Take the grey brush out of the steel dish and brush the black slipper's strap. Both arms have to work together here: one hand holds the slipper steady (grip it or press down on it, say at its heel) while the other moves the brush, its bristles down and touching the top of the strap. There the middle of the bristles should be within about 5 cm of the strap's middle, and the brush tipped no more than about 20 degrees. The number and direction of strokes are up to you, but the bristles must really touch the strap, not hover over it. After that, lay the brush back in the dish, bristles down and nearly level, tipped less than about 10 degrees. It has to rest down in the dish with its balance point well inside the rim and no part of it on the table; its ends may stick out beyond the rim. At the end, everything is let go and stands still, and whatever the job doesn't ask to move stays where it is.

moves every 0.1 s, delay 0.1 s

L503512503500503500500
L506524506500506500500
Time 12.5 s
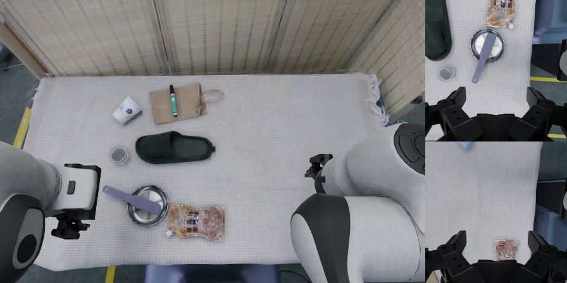C569 R558649272498600501498501400085e560565153 L432651268501600499502499400085e435565150

L509539509500509500500
L513550510499511500500
L515554511498512500500
L516555511498513500500
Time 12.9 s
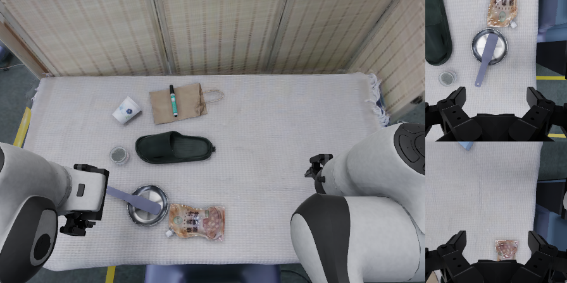C569 R558649272498600501498501400085e560565153 L433659270501600501495501400085e434564154

L516555512498513500500
L515553512499513500500
L514552512499513500500
L513548510499512501500
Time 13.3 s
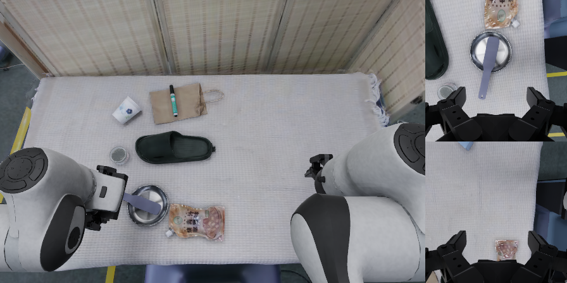C569 R558649272498600501498501400085e560565153 L437673273501600501484501401085e433560164

L512543509498510501500
L511537507498509501500
L509528506499507500500
L507524505499507500500
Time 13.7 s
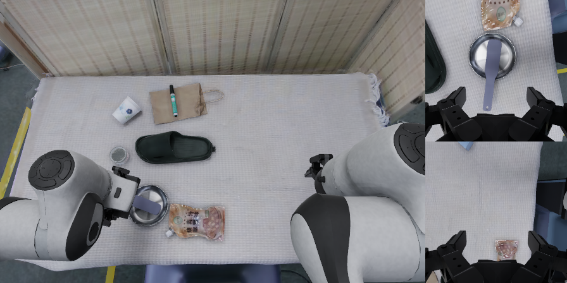C569 R558649272498600501498501400085e560565153 L439684276500600500476500403085e433558175

L506520504499506500500
L506518504499505500500
L506517504500505500500
L506517504500505500500
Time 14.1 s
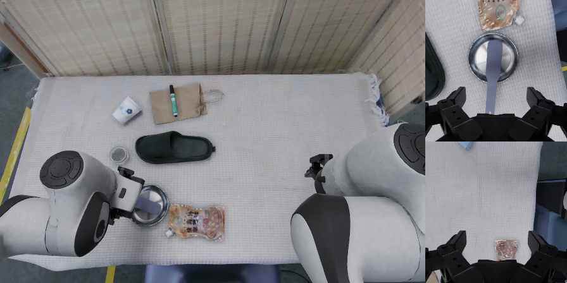C569 R558649272498600501498501400085e560565153 L440688277500600500472500404085e434557181

L506517503500505500500
L506517503499504500500
L506515502499504500500
L505512501499503500500
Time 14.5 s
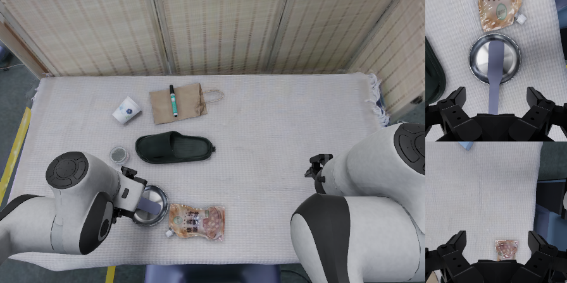C569 R558649272498600501498501400085e560565153 L441691278500600501469501405085e434557184

L505510501
L504507502
L504506502
L504506502
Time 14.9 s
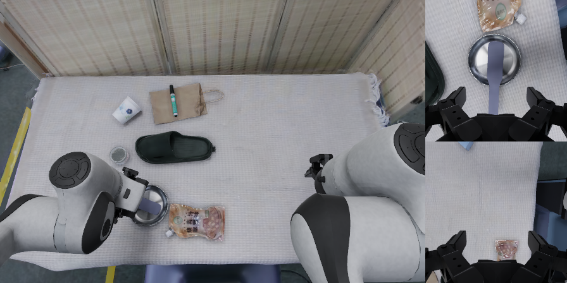C569 R558649272498600501498501400085e560565153 L441692278500600500469500405085e434557185

L504506502
L503506501
L502505501
L501503501
hold
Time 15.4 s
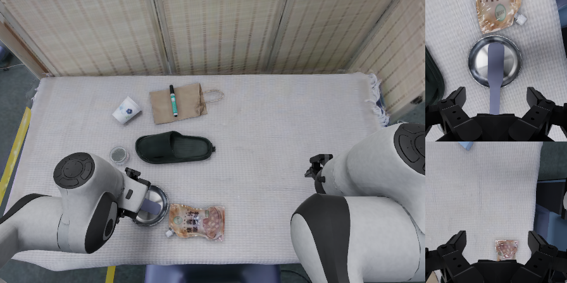C569 R558649272498600501498501400085e560565153 L442693278500600500467500406085e434557187

hold
L499498501
hold
hold
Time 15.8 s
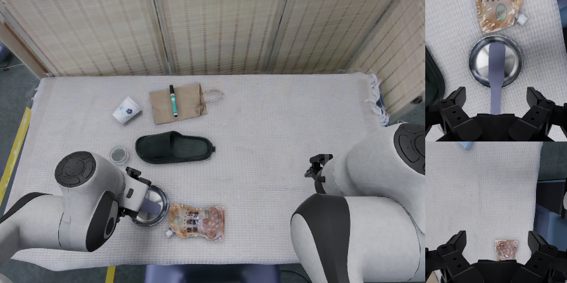C569 R558649272498600501498501400085e560565153 L442694278500600500467500406085e434557188

hold
hold
L502508498500500500485
L505518497500501500485
L508532496500502500487
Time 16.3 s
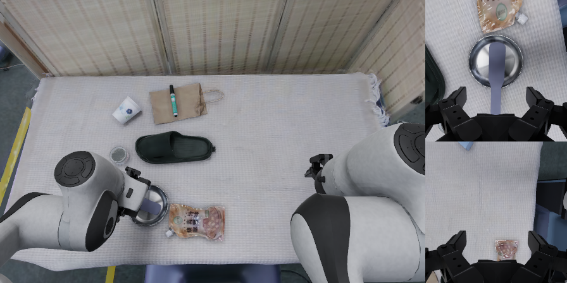C569 R558649272498600501498501400085e560565153 L442694278500600500467500406077e434557189

L511545494
L510540494
L509541495
L508536496
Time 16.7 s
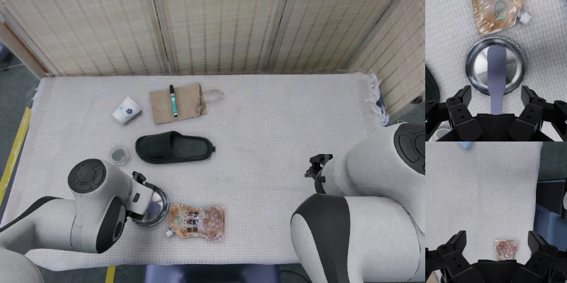C569 R558649272498600501498501400085e560565153 L444703277500600500465500406070e435558197

L508532498
L507525498
L507522498
L507518499
